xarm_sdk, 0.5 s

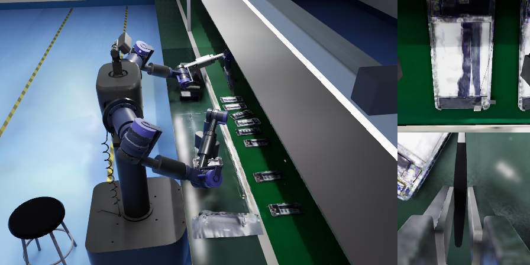R 352 -78 61, -6 -4 -100, 56 -83 0, 10. L 672 714 76, 17 0 -99, -1 -100 0, 90. Camera 110 -1553 1289, 12 82 -56, 99 -14 0
right.set_servo_cartesian([351.8, -78.4, 61.4, -179.8, 4.3, 34.3])
right.set_gripper_position(94)
left.set_servo_cartesian([672.4, 714.3, 76.0, -179.8, -9.5, -0.5])
left.set_gripper_position(850)

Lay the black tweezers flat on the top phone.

right.set_servo_cartesian([376.9, -8.0, 64.0, -179.7, 7.9, -0.4])
right.set_gripper_position(0)
left.set_servo_cartesian([672.2, 714.4, 75.9, -179.8, -9.5, -0.5])
left.set_gripper_position(848)
